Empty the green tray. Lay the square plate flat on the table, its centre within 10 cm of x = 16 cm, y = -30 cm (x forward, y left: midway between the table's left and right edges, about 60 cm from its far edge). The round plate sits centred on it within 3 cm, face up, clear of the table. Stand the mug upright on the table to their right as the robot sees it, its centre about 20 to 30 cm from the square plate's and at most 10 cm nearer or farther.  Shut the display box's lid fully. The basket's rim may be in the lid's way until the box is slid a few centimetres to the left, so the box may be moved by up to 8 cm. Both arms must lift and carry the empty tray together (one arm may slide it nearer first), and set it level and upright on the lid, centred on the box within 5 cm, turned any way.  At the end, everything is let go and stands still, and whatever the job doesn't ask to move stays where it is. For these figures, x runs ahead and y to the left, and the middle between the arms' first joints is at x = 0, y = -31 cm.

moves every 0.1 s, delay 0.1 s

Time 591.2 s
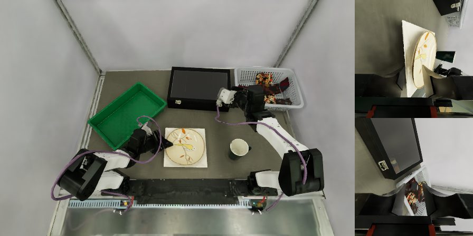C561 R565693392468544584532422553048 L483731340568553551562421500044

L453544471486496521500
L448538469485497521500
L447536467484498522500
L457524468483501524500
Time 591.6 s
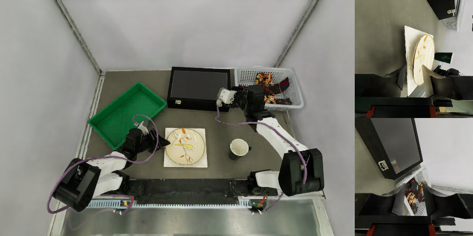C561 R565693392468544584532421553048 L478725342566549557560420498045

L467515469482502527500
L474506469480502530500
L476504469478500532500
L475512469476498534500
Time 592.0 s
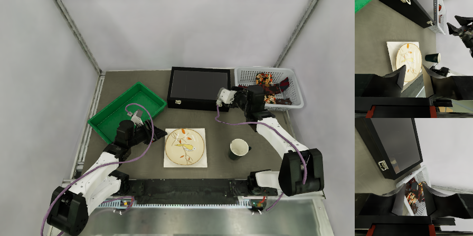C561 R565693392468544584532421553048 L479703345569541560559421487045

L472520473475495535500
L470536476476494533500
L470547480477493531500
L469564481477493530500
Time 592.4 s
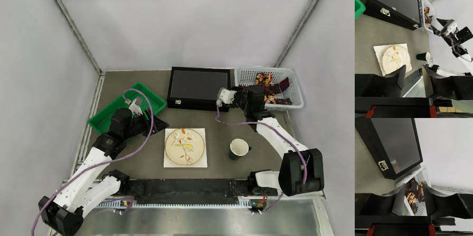C561 R565693392468544584532421553048 L482681343570541559560422482045

L468575482477493529500
L468579484477493529500
L468579486478493528500
L469577486479493528500
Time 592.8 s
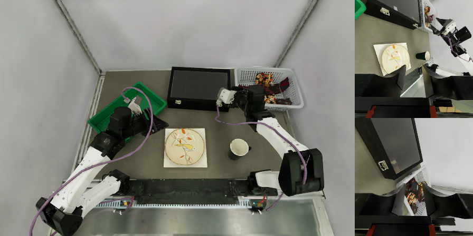C561 R565693392468544584532421553048 L482679342569544558562423484045

L470575487480494527500
L471572486481494526500
L472563485483495523500
L475548484486496519500
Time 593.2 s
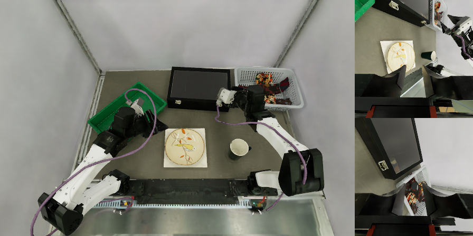C561 R565693392468544584532421553048 L480688343563554556569429491045

L479532486489497514500
L484521488492497510500
L488516488492498507500
L492512489493498505500
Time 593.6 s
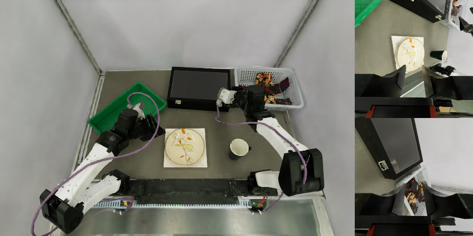C561 R565693392468544584532421553048 L476696341555564554577437496045

L495509491494499503500
L497506493496500501500
L499502496
L501500498
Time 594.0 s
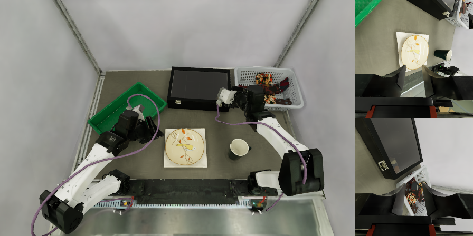C561 R565693392468544584532421553048 L474699339551568552580440500045

L502499499
L502499500
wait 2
L502499500
L502498500
L502498500
L502498501
R487502504499496499500 L491501509501496501505
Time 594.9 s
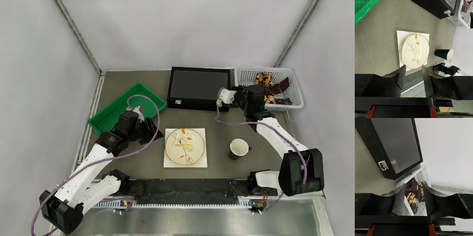C561 R565693392468544584532421553048 L474699339551569551580440501045

R474503507498492497500 L481503518503492503505
R454504513495485495500 L464507530505484507500
R438510517492479492500 L452510538508480511500
R428519515489476490500 L440513543509478515500
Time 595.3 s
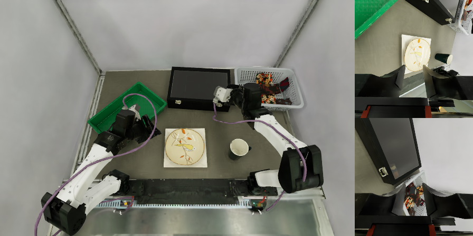C561 R557690395462543582527420554048 L468700343546569556580441508049

R423526510488475489500 L431514545508477517500
R420530503488474488500 L423514542508477519500
R419532498488474488500 L419514537507477520500
R420534492489474488500 L416515527505477521500
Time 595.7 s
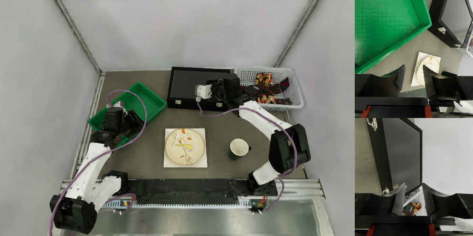C561 R530693401447552567503422563048 L446705356518570569583451528049

R421536487489474487500 L414512521504477521500
R423540480489474487500 L412510512503477521500
R425542475490475487500 L411511504502478521500
R428545469490476488500 L414511495499478521500
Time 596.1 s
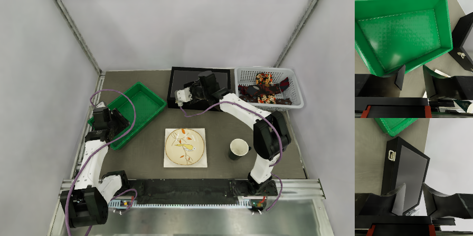C561 R508697400439559553483425564048 L424709360493570571580462545049

R430546465490476488500 L417511490497477521500
R432546462491475488500 L427508489496479520500
R435546460491474487500 L434507488496481518500
R445543461492477488500 L448503490497486515500
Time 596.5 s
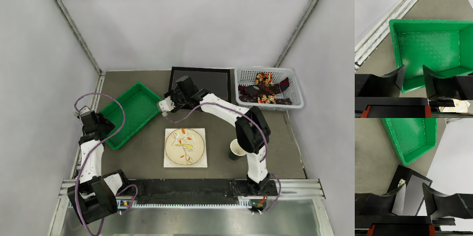C561 R484705393435566536463430561048 L402714357467569565573475564049

R455541463492479489500 L459501492498489512500
R471536470492484490500 L474498495498494509500
R482531476493488492500 L483498497498496507500
R493525483493492493500 L488499498498497506500
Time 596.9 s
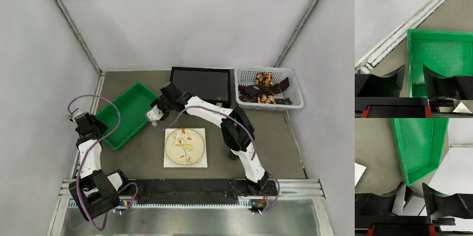C561 R469712385434571524448434554048 L393715355456567560568481571049

R499522485494494495500 L490499498498498505500
R500520487494496495500 L490499498499498505500
R500520488494496496500 L491499498499498504500
R500520488494496496500 L492499498499498503500
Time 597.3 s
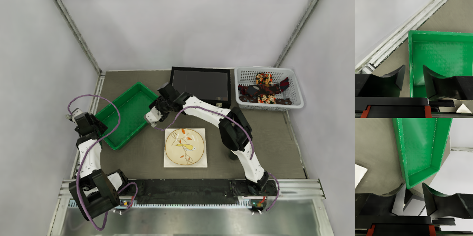C561 R468713384435573522446435553048 L392715355455566560568483571049

R500520488494496496500 L494500498499498502500
R500518489495497496500 L497500498
R500513491496498497500
R500505495
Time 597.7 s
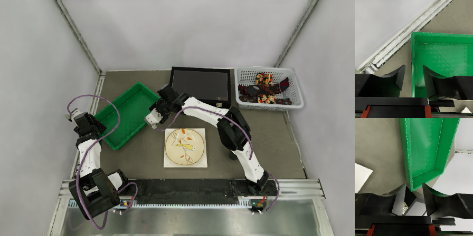C561 R468718382437576516442440555048 L390715355452565558568485572049

hold
R500497502
R500497502
R500498502
